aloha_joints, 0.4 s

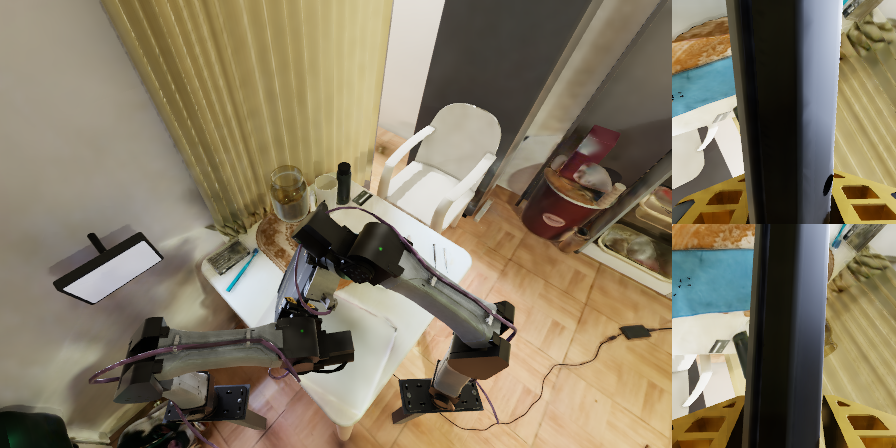R joints 61 97 120 -79 24 -114, 240 -7 345, 60 26 -76, 8 92 38, 31. L joints -82 92 77 -79 -58 115, 176 63 213, 83 16 -53, 10 90 43, 25. Camera -114 -24 888, 63 -2 -78, -3 -100 0
[-1.439, 1.613, 1.341, -1.382, -1.014, 2.011, 0.27, 1.067, 1.695, 2.100, -1.377, 0.414, -1.987, 0.33]

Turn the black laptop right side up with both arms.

[-1.441, 1.593, 1.351, -1.308, -1.043, 1.936, 0.09, 1.064, 1.699, 2.107, -1.379, 0.389, -1.965, 0.56]
